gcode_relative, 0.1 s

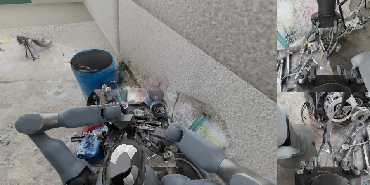R 240 -155 281, 2 22 -98, 99 -15 -2, 49. L 262 -43 346, -14 -54 -83, -98 21 3, 51. Camera -77 -37 1197, 66 3 -75, 9 -100 3

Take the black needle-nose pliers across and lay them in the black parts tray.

T1 G91 G1 X0.0 Y3.5 Z5.3 A0.3 B0.1 C1.3 S6.8
T2 G91 G1 X-2.4 Y-6.6 Z-9.4 A-0.1 B0.3 C-0.3 S50.1
